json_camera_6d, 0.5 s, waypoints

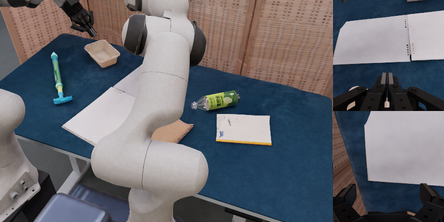R -49 -329 1380, -7 60 80, -54 65 -54, 85. L -322 -340 1356, 58 74 35, -55 66 -50, 1. Camera 884, 0 -74 -67
{"right": {"position": [-0.049, -0.329, 1.380], "rotation": [0.837, 0.467, -0.285, -0.544, 0.647, -0.535], "gripper": 0.085}, "left": {"position": [-0.322, -0.340, 1.356], "rotation": [0.603, -0.097, -0.792, -0.553, 0.665, -0.503], "gripper": 0.001}}

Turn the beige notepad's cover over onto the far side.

{"right": {"position": [-0.049, -0.322, 1.367], "rotation": [0.837, 0.460, -0.297, -0.544, 0.633, -0.552], "gripper": 0.085}, "left": {"position": [-0.322, -0.340, 1.356], "rotation": [0.603, -0.097, -0.792, -0.553, 0.665, -0.503], "gripper": 0.000}}
